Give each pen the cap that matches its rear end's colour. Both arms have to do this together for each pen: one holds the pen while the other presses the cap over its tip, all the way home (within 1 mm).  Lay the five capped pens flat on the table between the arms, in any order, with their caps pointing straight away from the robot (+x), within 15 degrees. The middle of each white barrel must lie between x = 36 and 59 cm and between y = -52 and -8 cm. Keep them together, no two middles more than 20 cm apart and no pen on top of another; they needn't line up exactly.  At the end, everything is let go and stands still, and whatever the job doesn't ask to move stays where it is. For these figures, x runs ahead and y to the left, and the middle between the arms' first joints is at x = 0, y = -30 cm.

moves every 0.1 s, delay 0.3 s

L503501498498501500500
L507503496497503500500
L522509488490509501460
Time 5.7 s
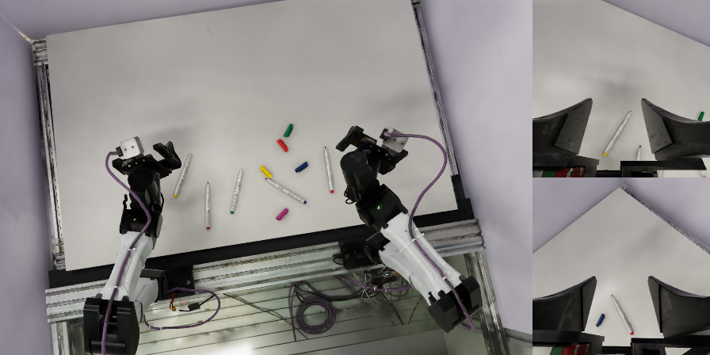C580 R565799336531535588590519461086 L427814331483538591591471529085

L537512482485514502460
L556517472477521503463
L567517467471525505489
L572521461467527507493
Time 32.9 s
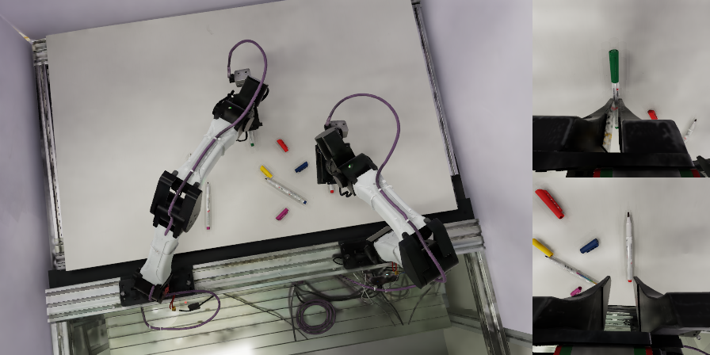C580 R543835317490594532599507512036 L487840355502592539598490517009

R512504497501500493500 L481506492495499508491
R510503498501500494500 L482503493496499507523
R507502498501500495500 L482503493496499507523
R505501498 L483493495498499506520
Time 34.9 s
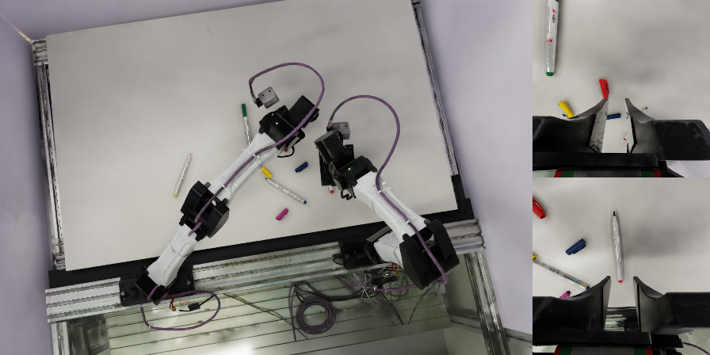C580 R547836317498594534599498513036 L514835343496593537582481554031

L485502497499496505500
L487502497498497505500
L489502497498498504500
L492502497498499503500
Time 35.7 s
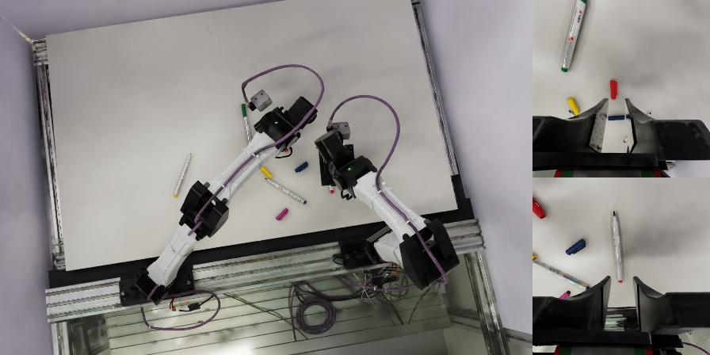C580 R547836317498594534599498513036 L510835342489593534577486562031

R497504505500500501489 L502506500497502497500
R495508510500499501489 L502511501493503494500
R493517517500498500492 L502520501489504491500
R491523524500497500500 L503528501486505488500
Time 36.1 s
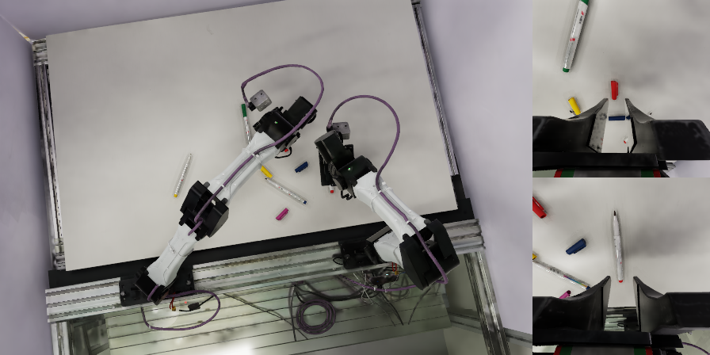C580 R547836317497594534599498513034 L510835342489593534577487562031

R492523523501497501500 L506530500489505490500
R493519521503498502500 L509528498493505492500
R495514517504499502500 L512523497496505494500
R498513512504499502500 L514519497498505495500
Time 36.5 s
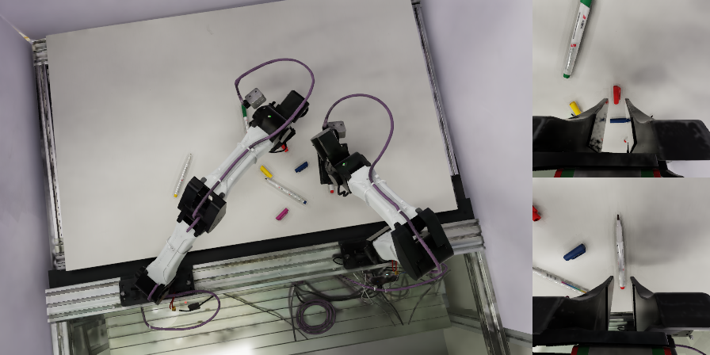C580 R545842319498595530599497515026 L507840344494597525576488564031

R500514508 L514517499499505495500
R500514507 L512519498499505496500
R500511507 L510519497499505497500
R500512507 L510517497499504497500
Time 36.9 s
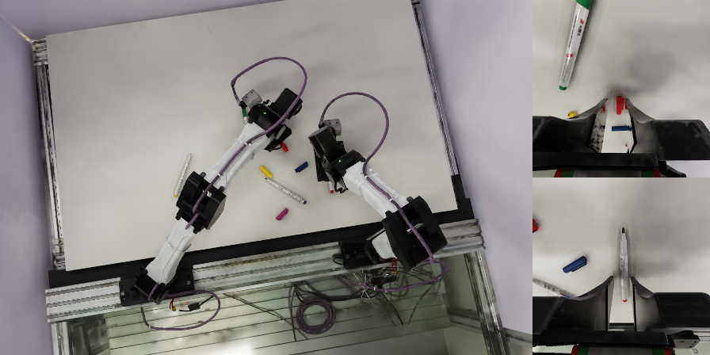C580 R544845321496595532599499516026 L506845344496597523576488564031

R500512507 L510517497499504497500
R500512507 L510517497499503497500
R500512507502500500475 L510517497499503497500
R500512507502500500475 L510517497499503497500
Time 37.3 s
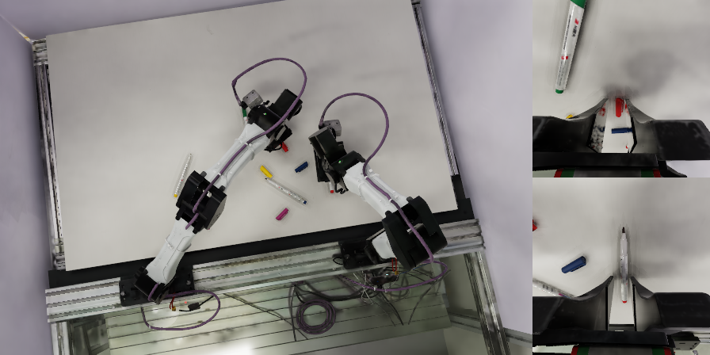C580 R544846321496595532599499517026 L507846344497597523576487563031

R500512506501501501485 L510517497499503497500
R500511504500501501492 L510517497499503497500
R499512504500501501492 L510517497498503497500
R500512504500501501492 L510517497498503497500
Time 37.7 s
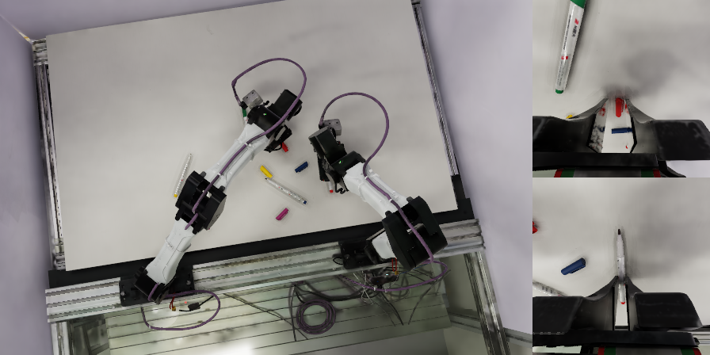C580 R544846322496594534599498517010 L507846344497597523576487563031

R500510504 L510517497498503498500
R500509504 L510517497498503498500
R500503504 L510517497498503498469
R500496504 L510517497498503497469
R500491504 L510515497498503497481
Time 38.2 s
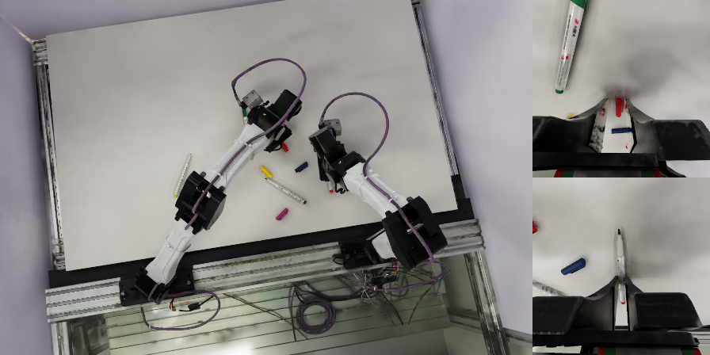C580 R544846322496594534599498517010 L507846344497597524576487563031

R500486504 L509513497499503498487
R499476504 L508504498499503498487
R499465504 L507496497499502499487
R498461506 L507490497
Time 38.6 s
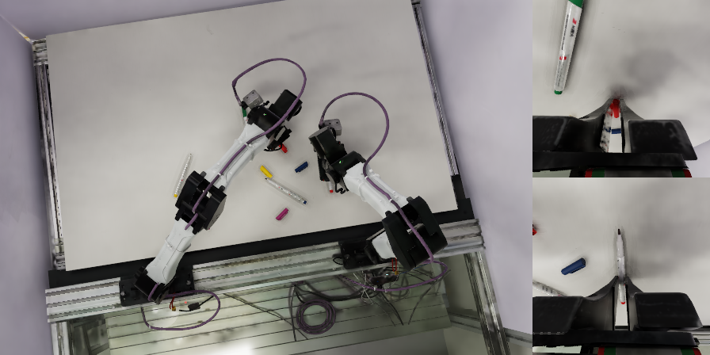C580 R544846322496594533599498517010 L507846344498597524577486563014

R498462507503501502492 L507485497
R493473501501500504492 L505474495
R487481494500499506492 L503463494
R466483484498498514492 L495460491501503496490
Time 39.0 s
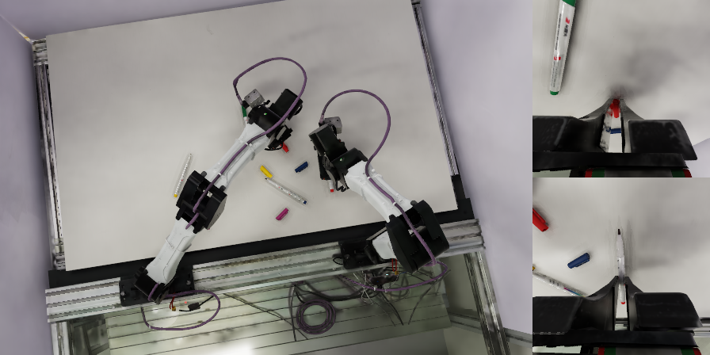C580 R543839322496594533599499517010 L508846344499597524577486562014

R447482477498497522492 L487463487503505493490
R428482466497496529492 L465470476508510486490
R419483461495496534492 L455460480517513475490
R414484459493497536492 L446449488526516463490
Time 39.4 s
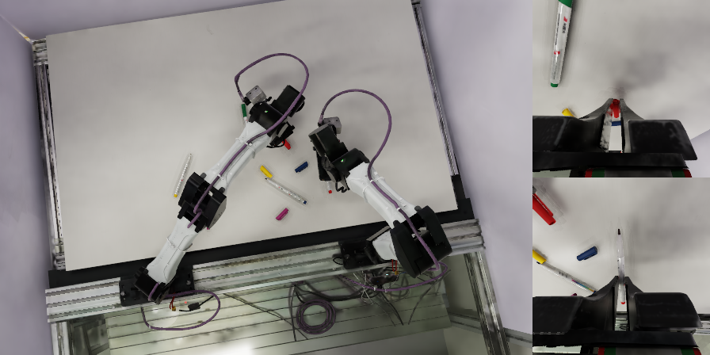C580 R538837318488595530598506520010 L507844341499598521578488561014

R411482461492498538492 L447443502533518455490
R408479463492498539492 L457449505534520453490
R407477464492498540492 L465456499532524456490
R414477471492499537492 L487461496528525464490
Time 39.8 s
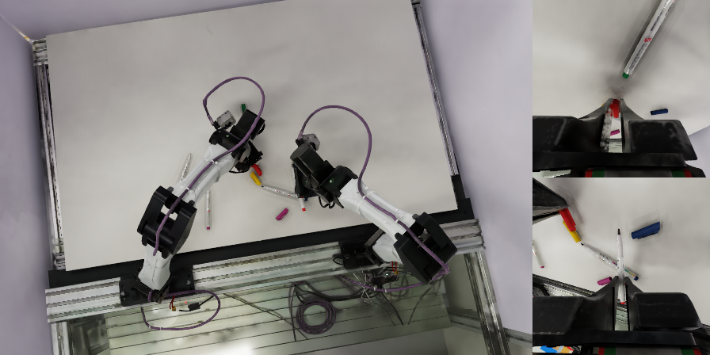C580 R516837304461589521591534525010 L484841326519595524578470555014

R423477478492501534492 L505463494524525471490
R444476495495503527492 L522464495520522480490
R460475507498505521492 L527466496516518486490
R475476514500505515492 L522470498513513491490
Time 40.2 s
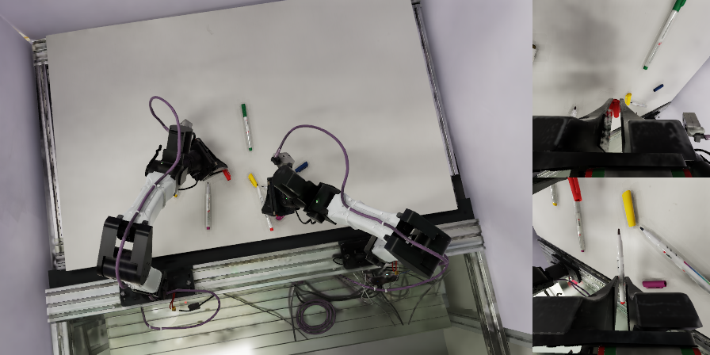C580 R495836291436576512576560524010 L470838322551579535568438540014

R484480515500505511492 L519473498511510493490
R489485512500503507492 L513475500510508494490
R492488510500503506492 L509477501509506494490
R493489508501502505492 L508477502508505495490
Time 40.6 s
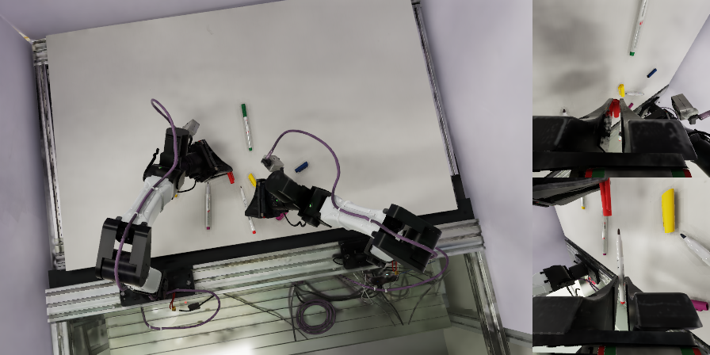C580 R487833291427567512568570520010 L475836321561572533566431528014

R492489507501502505492 L508477502508505495490
R493489507501501504492 L507478502508504495490
R493490507501501504492 L507480502507504495490
R494490506501501504492 L505486502505503497490
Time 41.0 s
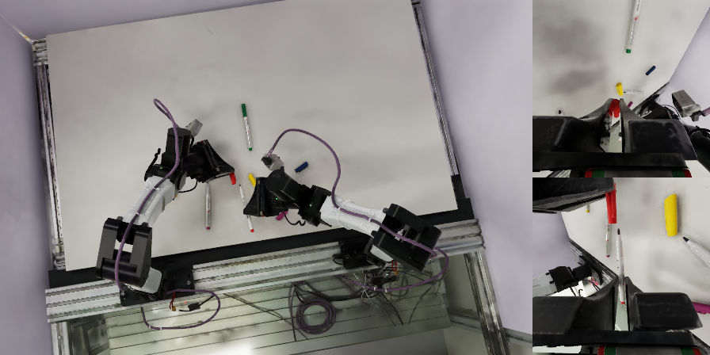C580 R487833292426566513568571518010 L476835321562571533566430526014

R494491505501501504492 L503495500502502498490
R495492503
R496494502
R497495502
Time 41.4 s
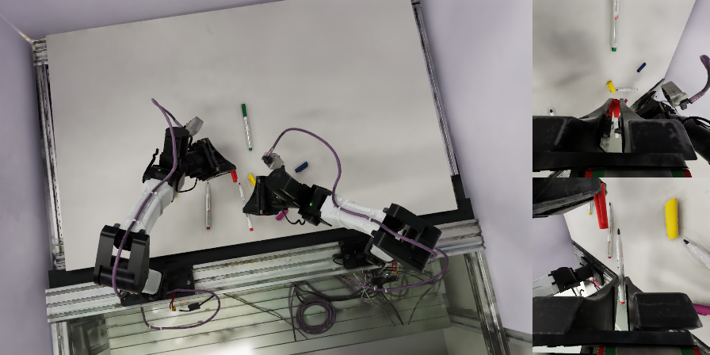C580 R486832293425565514567572518010 L478830321566566535564426519014

R498496501 L499502501
R498496501 L499502501
R498496501 L499502500
R498496501 L499502500
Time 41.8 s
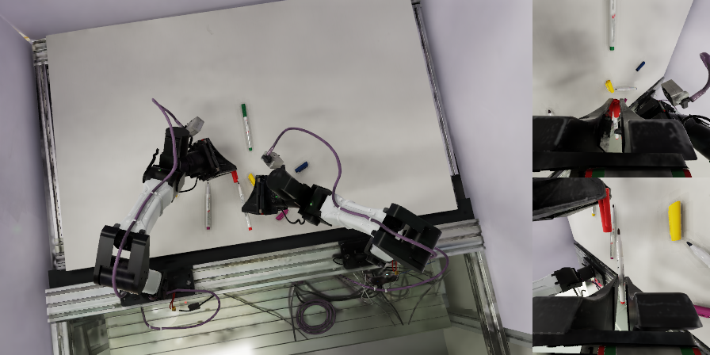C580 R486831294425564514566573517010 L478829321567566535564425518014

R498497501 L499502500
R498497500 L499502500
R498497500 L499502500
R498497500 L499502500
R498497500
R498497500
R498497500
R498498500
R498498501
R498498501
R499498501
R498497500 L499502501
R498496499 L499502501
R497494497501498501492 L498501502500499501490
R496493495502498502492 L497501502
R496491493502497502492 L496501503500498501490
R495490491502496503492 L496501503
R495490491502496503492 L496501503
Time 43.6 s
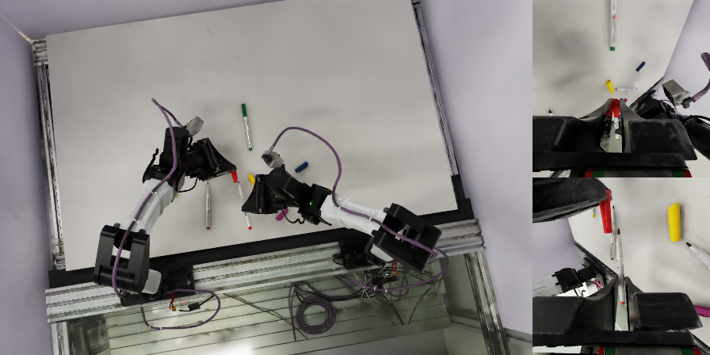C580 R486831294425564514566573517010 L478829321567566535564425519014

R496491492502497503492 L497501502
R499496494 L498501501
R504505495
R507509495499500496492
